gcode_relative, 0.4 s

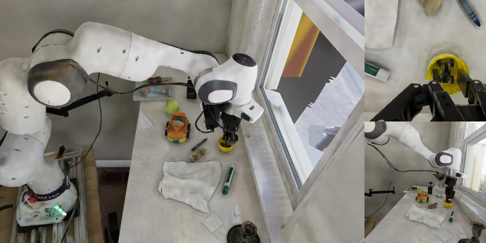R 645 -92 42, -2 0 -100, 26 97 0, 31. Camera 300 -603 742, 22 67 -71, 95 -32 0

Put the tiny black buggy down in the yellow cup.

G91 G1 X0.0 Y0.0 Z0.8 A0.0 B0.0 C0.0 S39.2
